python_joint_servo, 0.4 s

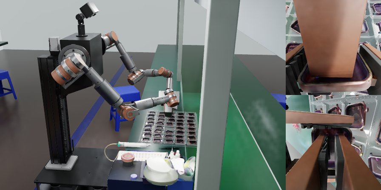R joints -51 93 72 -57 50 73 25, 505 61 96, 1 71 -71, 0 -71 -71, 5. L joints -118 -83 126 -85 -53 69 44, 503 69 86, 0 -71 -71, -100 0 0, 45. Camera 517 -1776 874, -10 93 -34, 99 10 0
right.servo_j([-0.892, 1.620, 1.256, -1.001, 0.879, 1.275, 0.429])
right.gripper.move(0.005)
left.servo_j([-2.057, -1.448, 2.192, -1.491, -0.932, 1.203, 0.765])
left.gripper.move(0.045)

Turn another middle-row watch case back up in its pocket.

right.servo_j([-0.894, 1.615, 1.258, -1.015, 0.880, 1.286, 0.435])
right.gripper.move(0.010)
left.gripper.move(0.035)
